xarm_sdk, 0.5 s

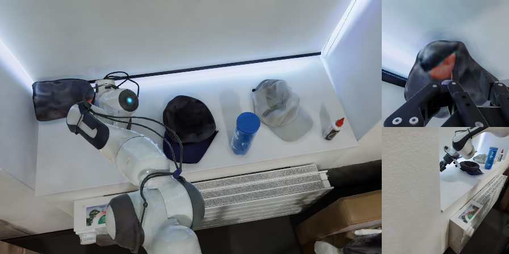R 781 380 73, 33 59 -74, -87 49 0, 33. Camera 152 -8 1154, 46 0 -89, 0 -100 0
arm.set_servo_cartesian([781.3, 380.4, 72.9, -179.9, 42.5, -119.2])
arm.set_gripper_position(318)

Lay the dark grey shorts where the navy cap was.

arm.set_servo_cartesian([805.8, 399.9, 39.4, -180.2, 42.9, -120.9])
arm.set_gripper_position(320)
